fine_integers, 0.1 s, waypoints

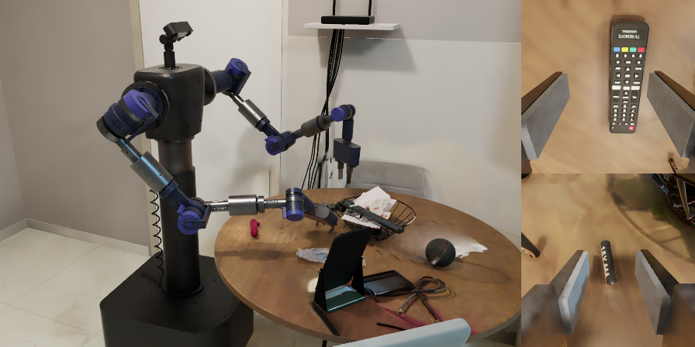R 601 31 46, 27 70 -66, 94 -35 1, 32. L 601 342 127, 0 0 -100, 72 -69 0, 52. Camera 937 -1678 887, -32 88 -34, 94 34 0
60118,3066,4617,-20529,-14293,-9469,3167,60140,34217,12716,-28863,-12293,14,5219

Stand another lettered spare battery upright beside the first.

61003,4842,3029,-20096,-13759,-10139,3150,60131,34218,12716,-28839,-12269,9,5301
